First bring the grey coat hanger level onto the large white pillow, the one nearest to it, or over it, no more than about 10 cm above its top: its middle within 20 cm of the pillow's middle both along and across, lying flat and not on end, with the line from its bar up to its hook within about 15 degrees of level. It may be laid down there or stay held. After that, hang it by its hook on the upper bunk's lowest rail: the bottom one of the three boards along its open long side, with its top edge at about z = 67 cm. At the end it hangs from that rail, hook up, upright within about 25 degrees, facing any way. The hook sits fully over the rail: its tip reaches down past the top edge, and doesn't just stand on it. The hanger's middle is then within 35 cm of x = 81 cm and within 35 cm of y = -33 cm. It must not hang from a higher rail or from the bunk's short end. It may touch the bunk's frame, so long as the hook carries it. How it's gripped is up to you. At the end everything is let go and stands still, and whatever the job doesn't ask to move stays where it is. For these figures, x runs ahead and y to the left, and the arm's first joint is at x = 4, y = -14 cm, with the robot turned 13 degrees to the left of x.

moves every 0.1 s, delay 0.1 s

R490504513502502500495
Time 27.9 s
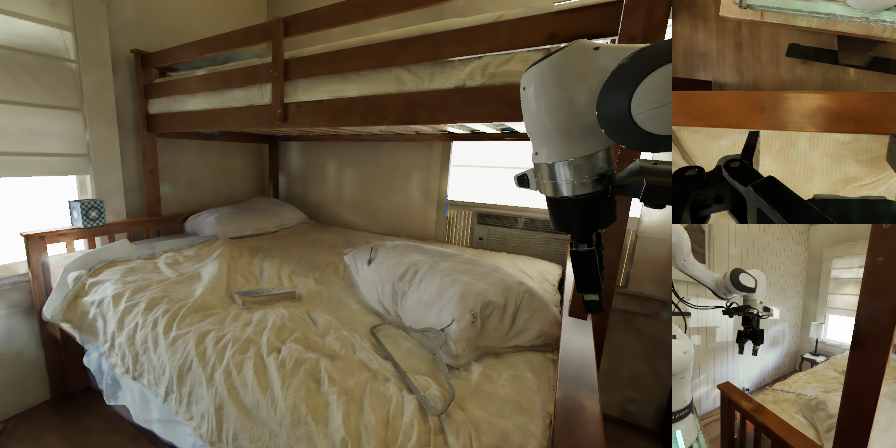C512 R596553365534594503444523420088e662462289

R480507526503503500495
R464512546505506499487
R453516563507509497491
R445519575507511496483
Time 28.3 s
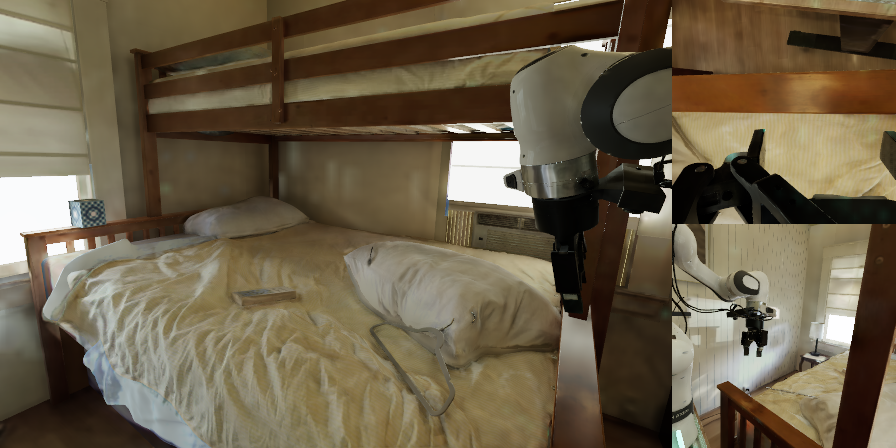C512 R591555371532595506441524423077e657459294

R441523579507511495491
R439526581506511495483
R438528581507511496492
R437531580507511496484
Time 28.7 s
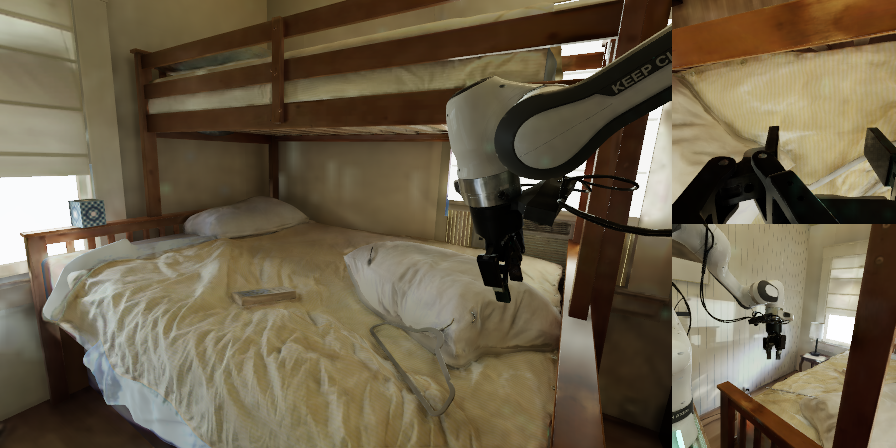C512 R576560392534593510435532431059e637453312

R438532579508511497492
R438534579508511497484
R438535579508511498492
R443533573507510498487
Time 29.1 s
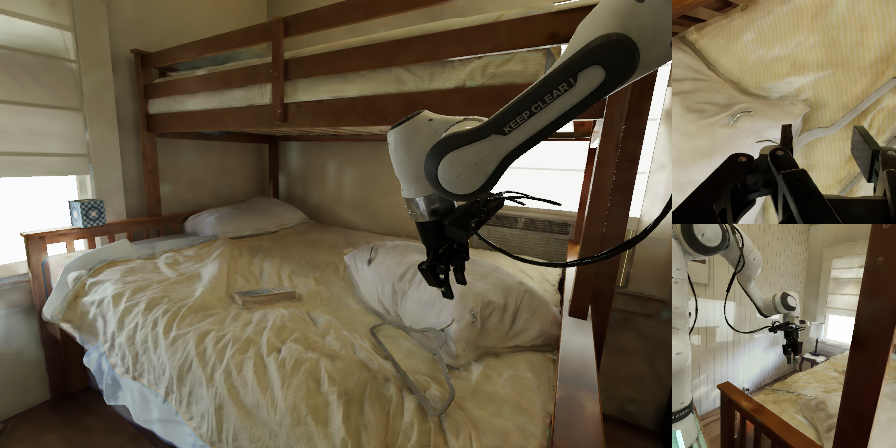C512 R559569412538592514429538440042e619456335

R448530567507509498494
R461522554506508498493
R471515543505507497500
R483506528503505497500
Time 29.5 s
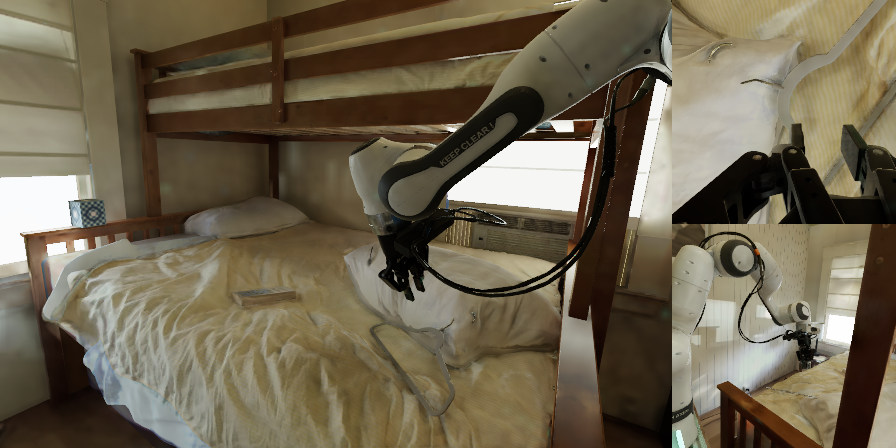C512 R544580430538591516425541449030e605466352

R490499517502503497500
R496495510502502497500
R499493506502502497500
R500494505502501497500
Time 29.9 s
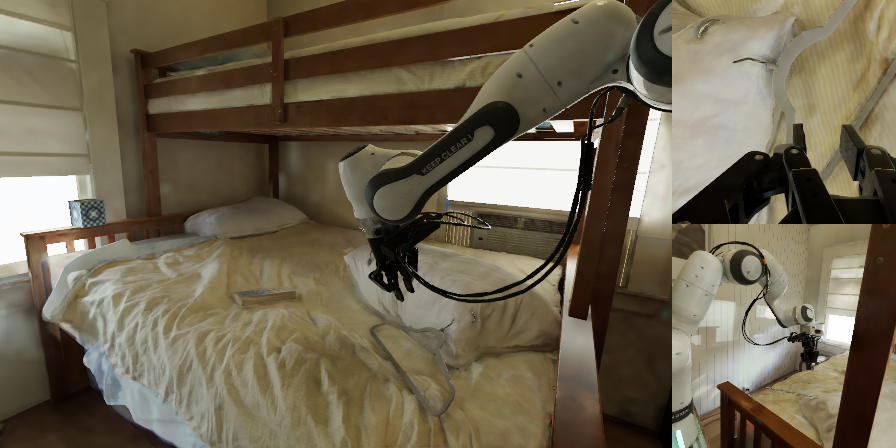C512 R542581433539591516424541450030e602470356

R501495504502501497500
R500497504502501498500
R500499503
hold
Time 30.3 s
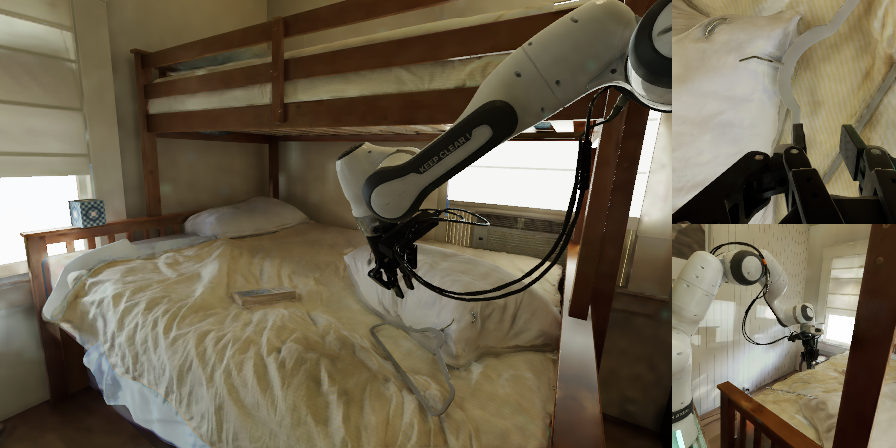C512 R541579434540590517424543451030e601470356

hold
hold
hold
hold
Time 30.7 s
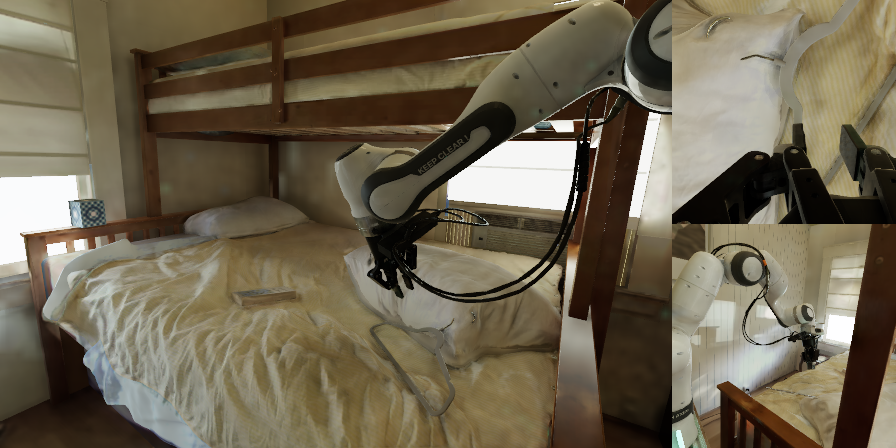C512 R542580435541589517424544452030e600471356

hold
R501510507
R502520515
R503536529
R502550540
R500559547500500503500
R499563550500500503500
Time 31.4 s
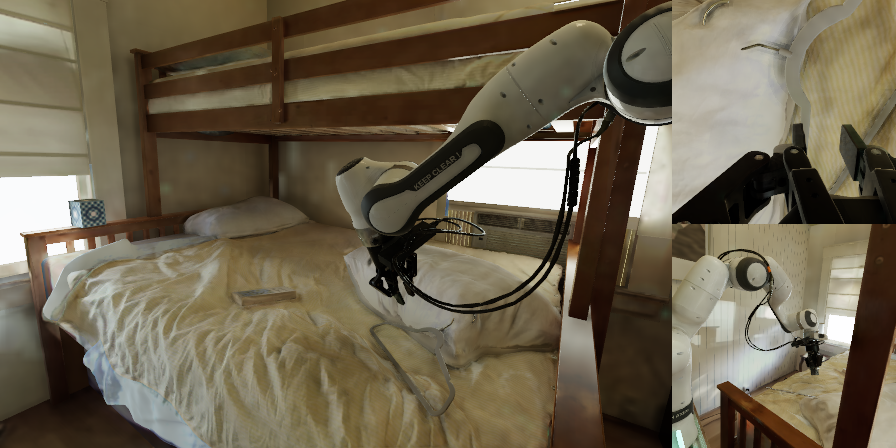C512 R544588441543589517425546453030e598476361

R500560547500500503500
R500555544500499503500
R501546533499499504500
R502539524499498504500
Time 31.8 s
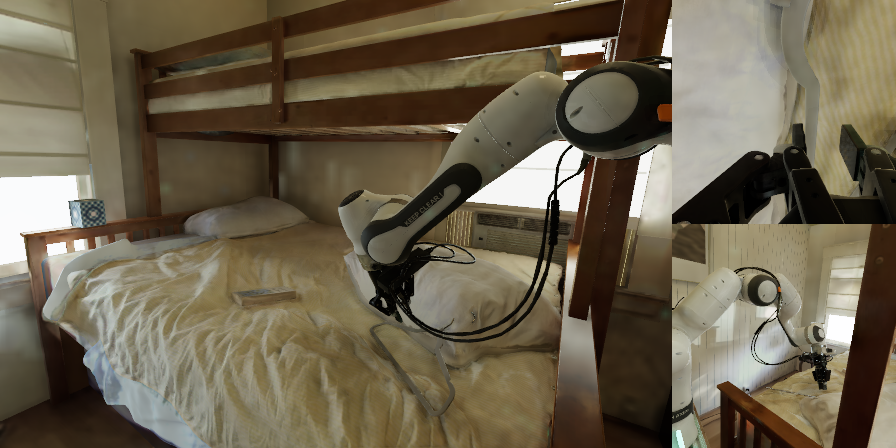C512 R546606453543589517424546455030e593487369

R503530517499498503500
R504524513499497503500
R502518510499497503500
R501514508499497503500
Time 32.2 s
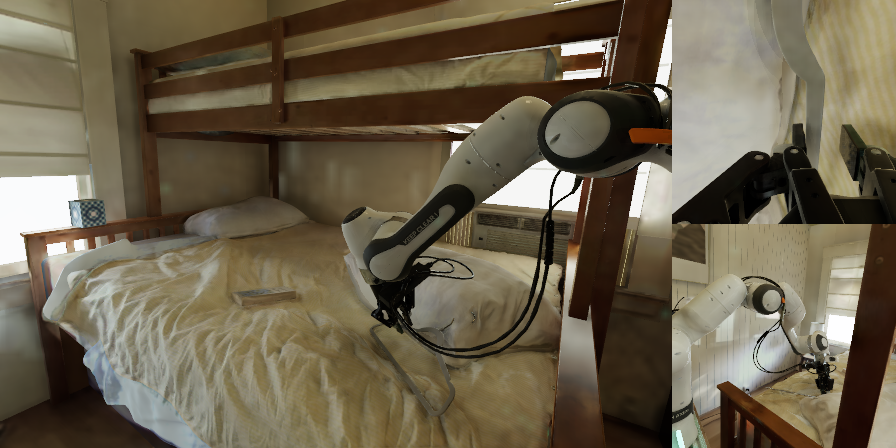C512 R549616457543589517423546455030e592494374

R500509507499497503500
R499505506500498503500
R498503506500498504500
R498503505499498504500
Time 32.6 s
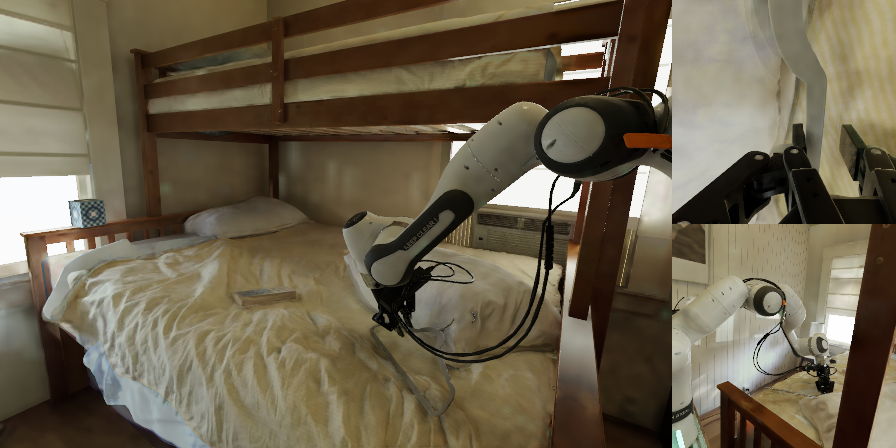C512 R549617458543589517424546455030e592495374

R498503505499498503500
R498503504499498503500
R499503503499498503500
R499502502
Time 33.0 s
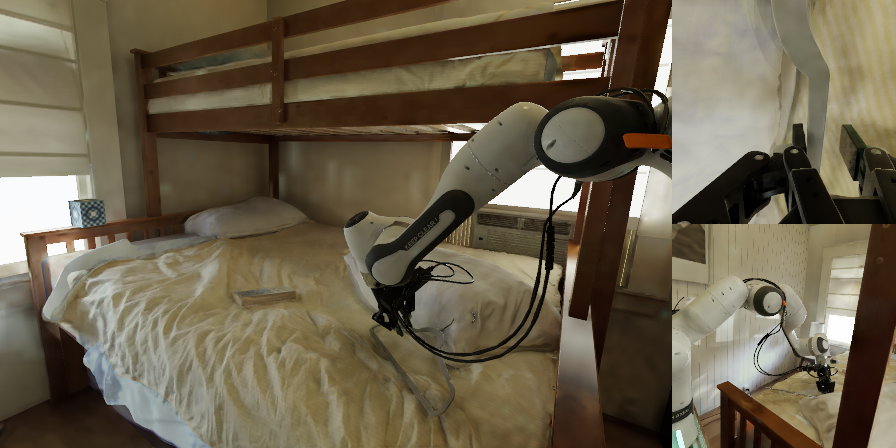C512 R549617459542589518423545454030e592495374

hold
R499501497
R499500496
R499500496
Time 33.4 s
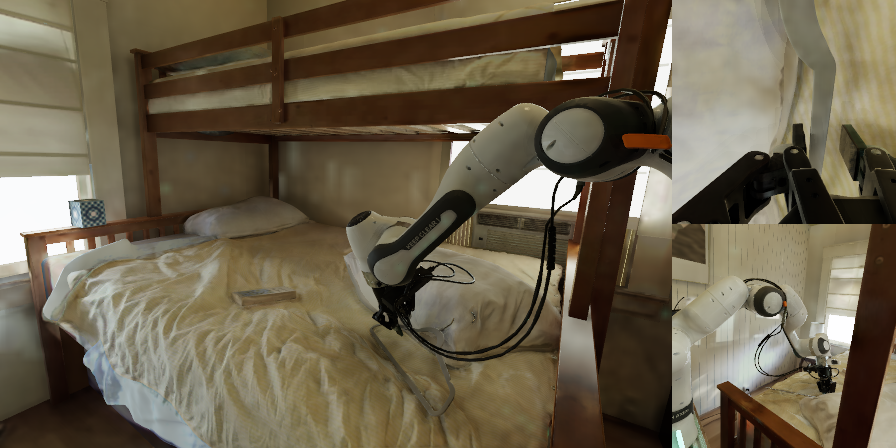C512 R549618460540590518423544453030e593495375

R500500497
R501500498
R501500499
R501499499
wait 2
R503497501500500500470
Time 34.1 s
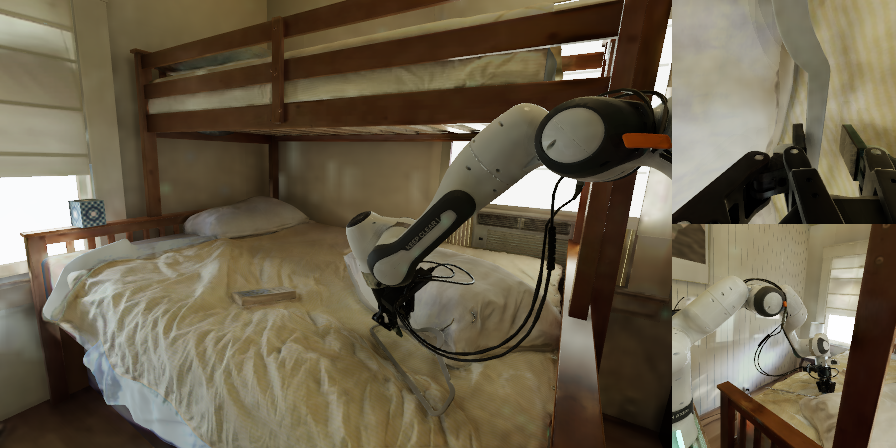C512 R548618459540590517423543453030e593495375

R505496502500500500470
R505496502500500500472
R504496501500500500483
R500485498500499501493
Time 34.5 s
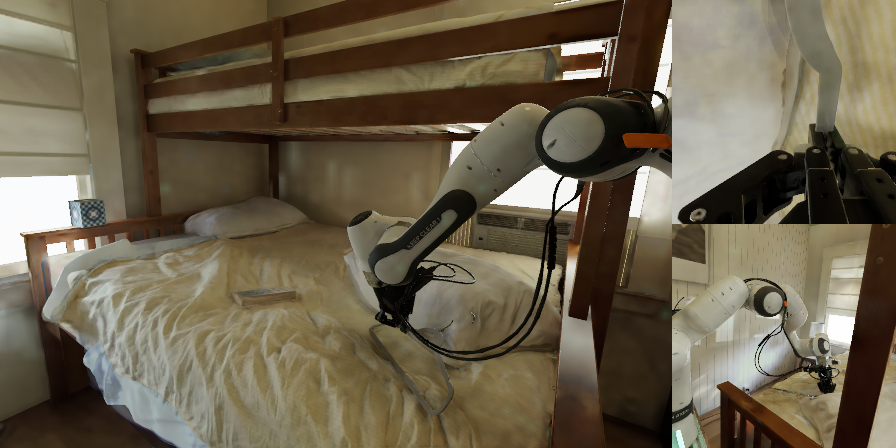C512 R550618460540590517423543453006e593494375

R498473496500497502494
R496454497500495503494
R496438497500493504494
R501430504499490507494
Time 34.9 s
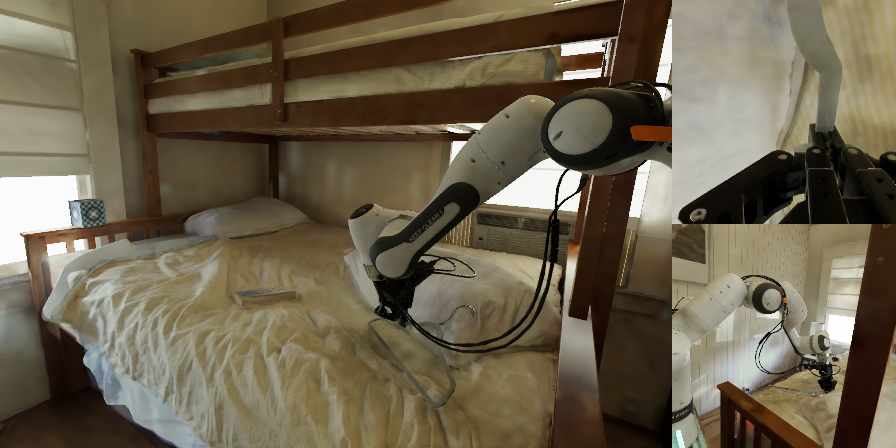C512 R548612461538591519424542451006e595491374

R506427511498487510494
R514430523498483513494
R520433533499480515494
R524442542499478516494
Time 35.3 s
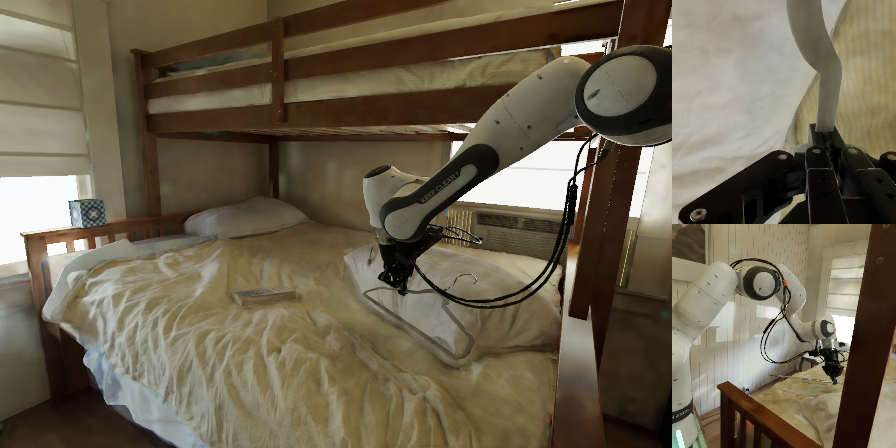C512 R548591467525594523427534441006e603481370

R524449547499477516494
R523461554499477516494
R521470561499477516494
R516480562499479515494
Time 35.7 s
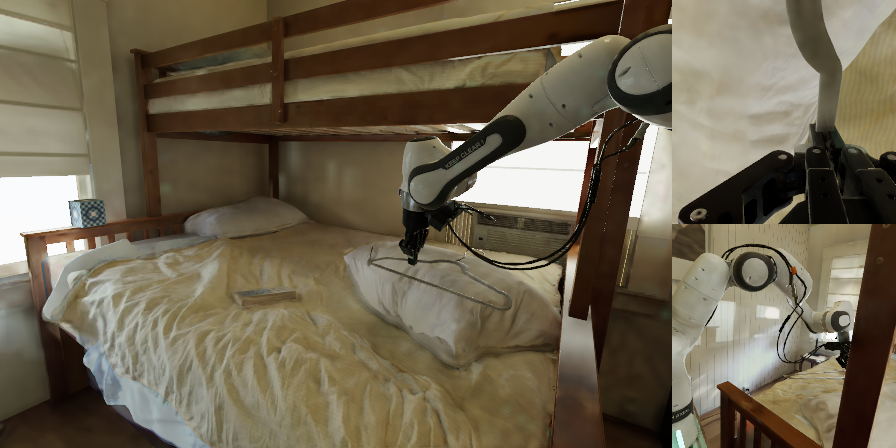C512 R557575483503597526438522425006e615476371

R511487563500481513494
R503495554500485511494
R497500544500489509494
R492502528499493506494
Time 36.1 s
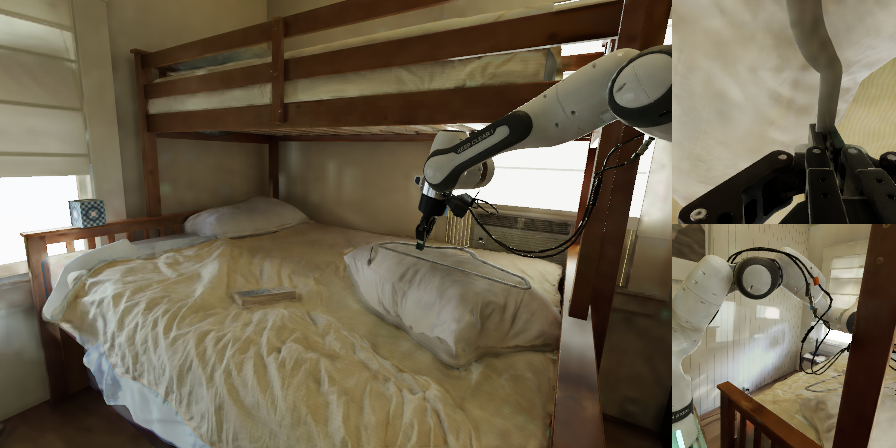C512 R564570499487596526450516415006e622480377

R489501516499496504494
R489500508498497502494
R491498504498498501494
R493498503
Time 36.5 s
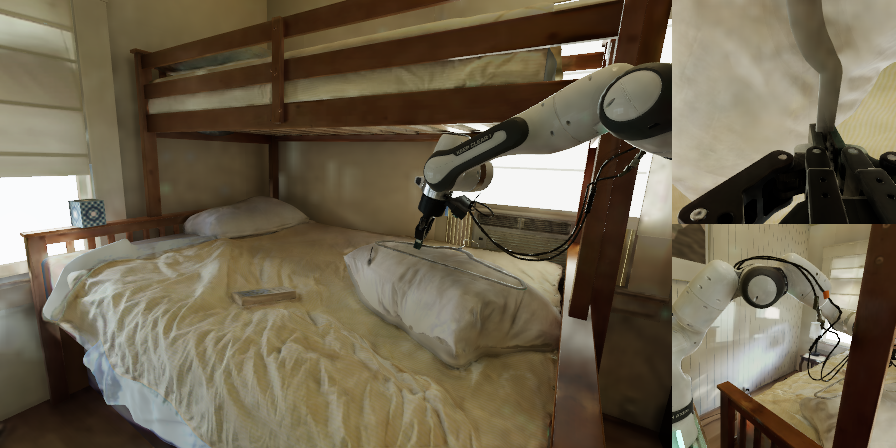C512 R564571504483595526452515413006e623484381

R495498502
R496500502
R497501502
R497501501
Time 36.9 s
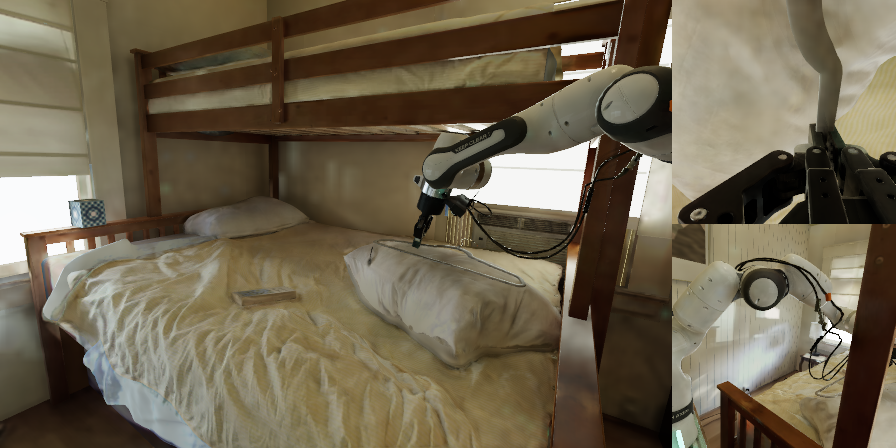C512 R563570504482595524453513413006e623485382

R498501500
hold
hold
hold
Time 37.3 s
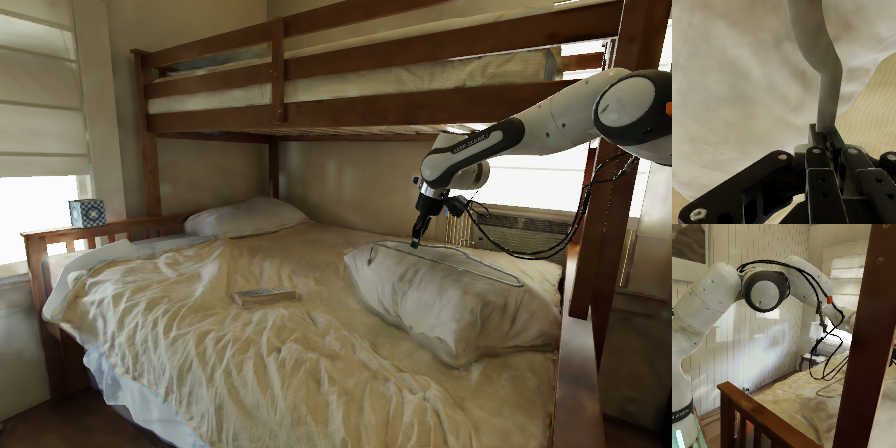C512 R562571505482595524454513412006e622486383

R502499500
R502499500
R502499500
hold
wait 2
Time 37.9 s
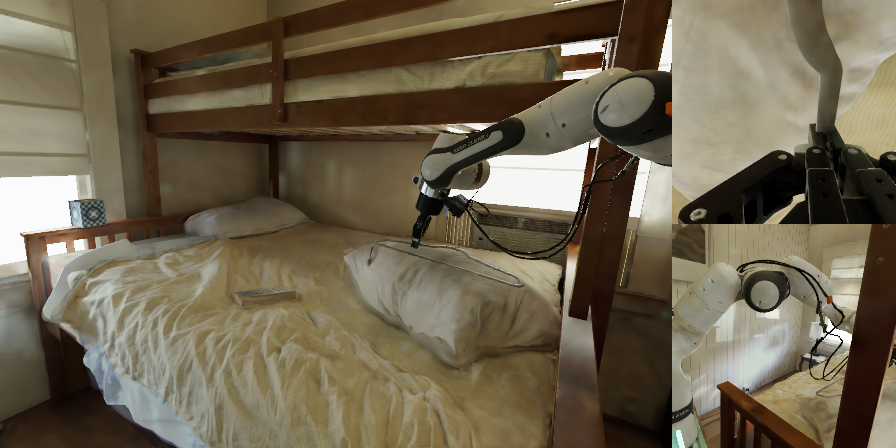C512 R562571505482595524453513412006e622486382

hold
R493487493503499500494
R486475487506497499494
R475456477511495499494
R467442468515493498494
R465434460518493497494
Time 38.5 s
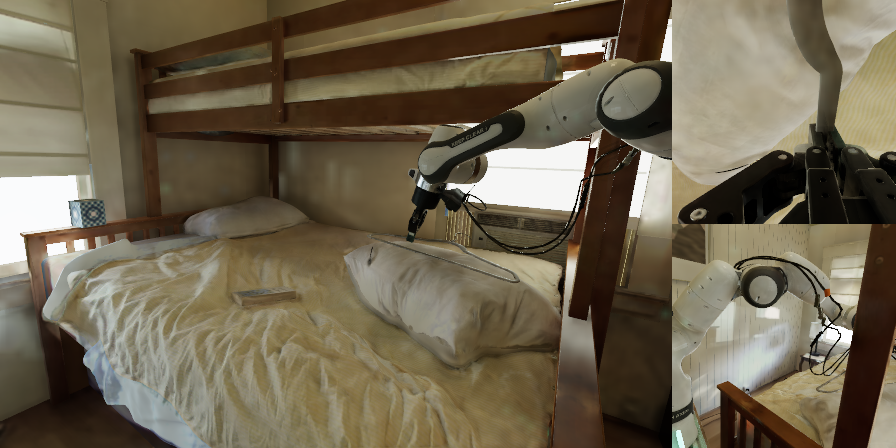C512 R556563503481594528456517412006e621482379

R466432456519493496494
R469434455520493495494
R470437455520493495494
R471439458520493496494
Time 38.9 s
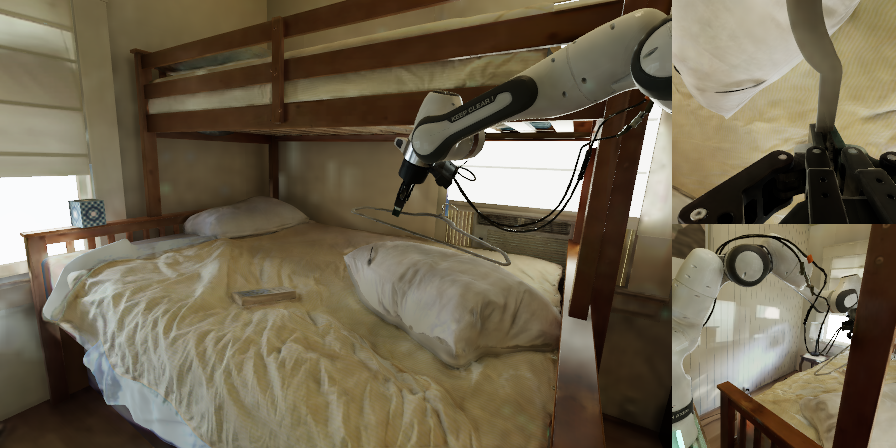C512 R542541493479588543465534413006e619470366

R472439460520493497494
R474438466521493497494
R475437471521492497494
R478436479523492497494
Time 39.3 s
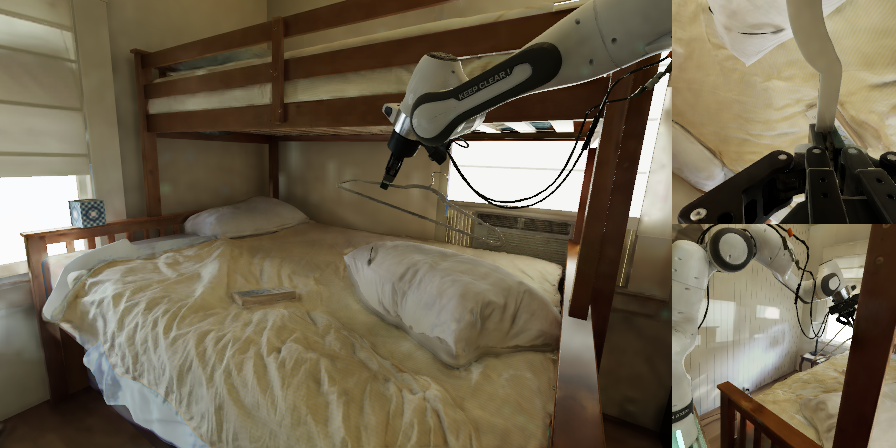C512 R530517482477578559475553419006e619462353

R479435485524491497494
R481434492525490496494
R482433497525489496494
R483431503526488497494
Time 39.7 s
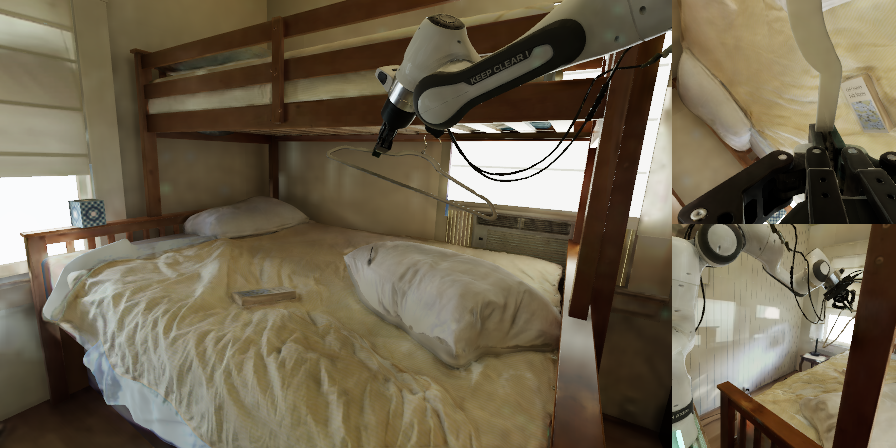C512 R524498479474565571483570430006e619459346

R483428508527487497494
R484435510526487497494
R483442510523488496494
R484457507518489496494
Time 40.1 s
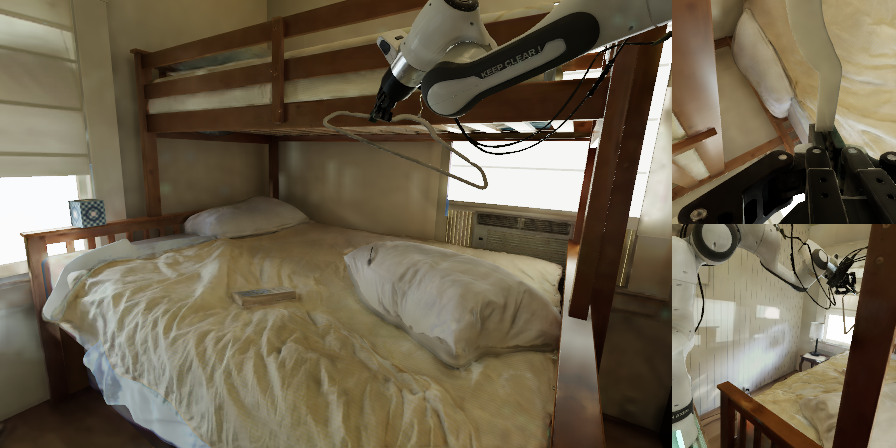C512 R522476481468546583491585449006e620458344

R484468505515491497494
R485483504510493497494
R486494503506494498494
R486501502504495499494
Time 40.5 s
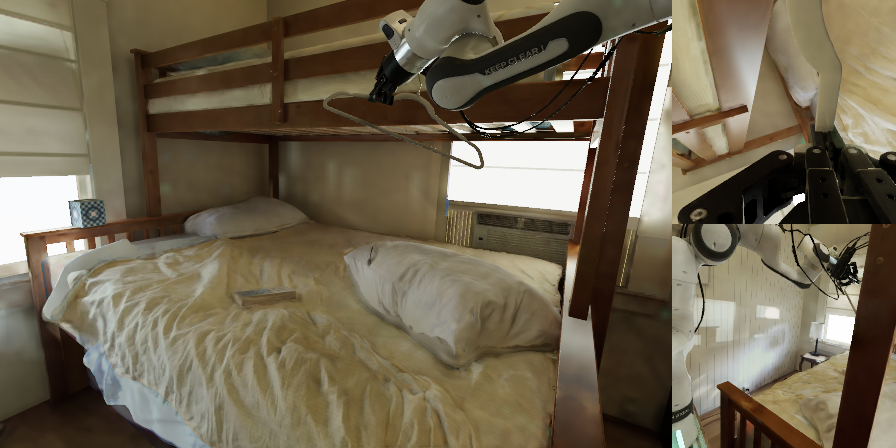C512 R521465483465537586495591459006e620458344

R487503501503495499494
R487504501503495499494
R488503501503496499494
R490503501503497499494
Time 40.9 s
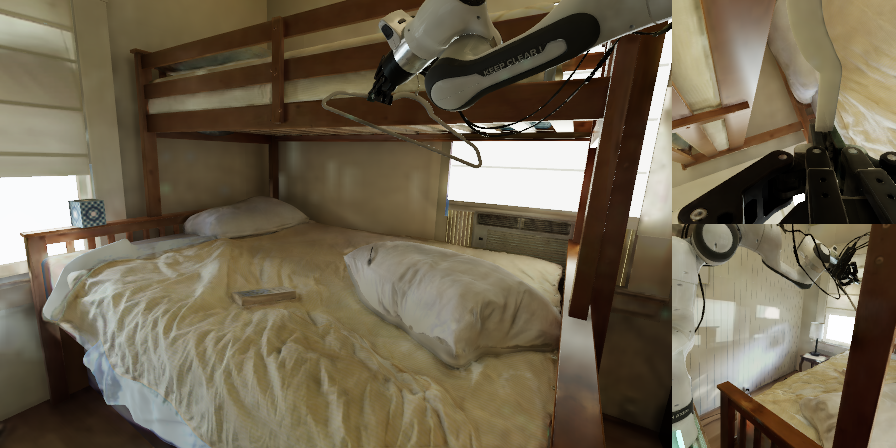C512 R520465483463536586496592460006e620458345

R493502501
R496500500
hold
R500498499
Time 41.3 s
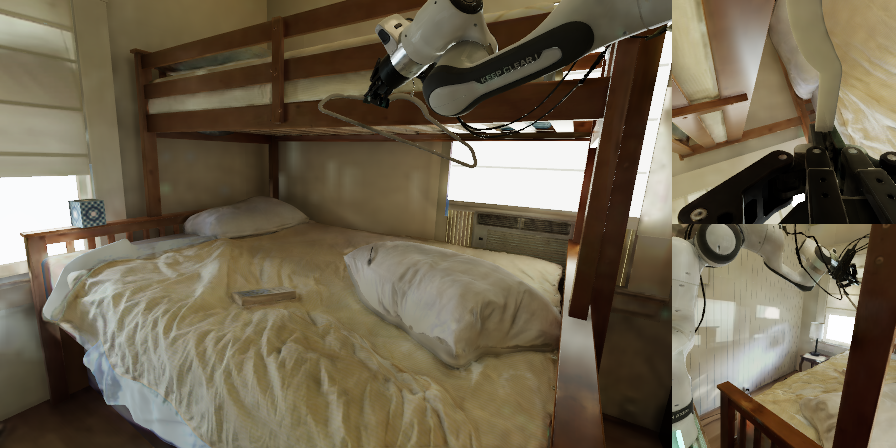C512 R517466483461534586499593463006e619459346

hold
hold
hold
R501501499
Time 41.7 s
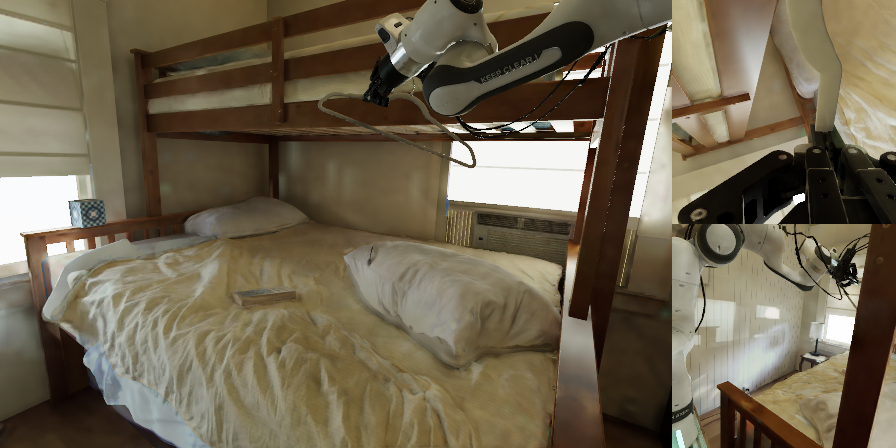C512 R517465483461534586498593463006e619459346

R501501499
R501501499
R501501499
R502501499
R510503512
R518504524498500499494
R520504527
R523504535498500498494
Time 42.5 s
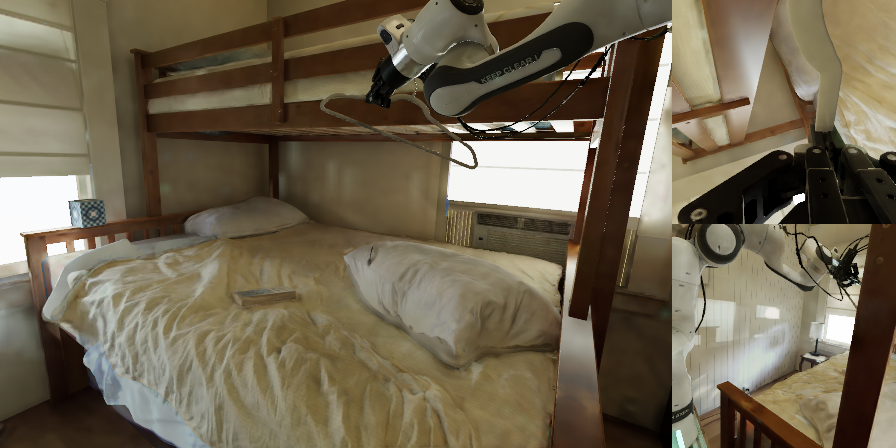C512 R520466486462535586497592462006e620459347

R522503539
R516502534
R513503531
R510503528499497499494
